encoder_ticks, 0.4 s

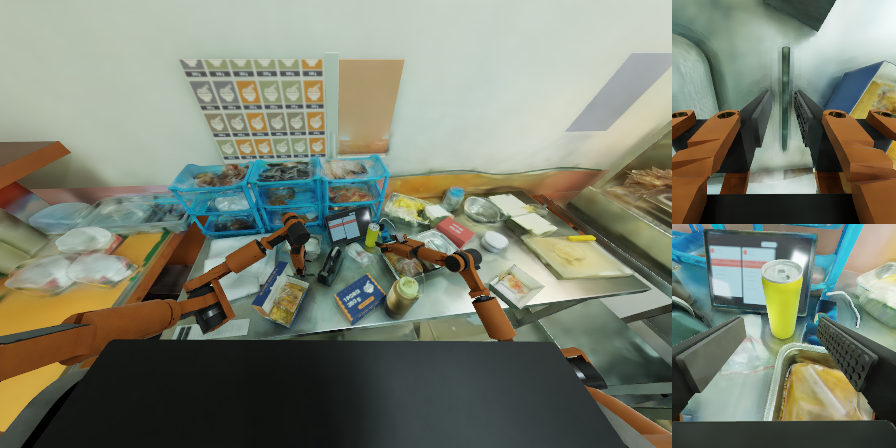R joints 118 -67 -108 -91 42 57 -13, 581 -215 112, 71 41 -57, 49 -87 0, 71. L joints -121 -94 146 -83 -24 103 32, 471 140 24, 0 0 -100, -100 1 0, 24. Torso joints 42. Base. Camera 56 -1 770, 69 0 -73, 0 -100 1
3395,1291,815,1013,2528,2692,1904,71,674,980,3713,1101,1780,3222,2410,24,42,0,0,2048

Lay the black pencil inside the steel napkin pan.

3395,1291,815,1013,2528,2692,1904,73,684,977,3705,1107,1795,3216,2422,26,42,0,0,2048
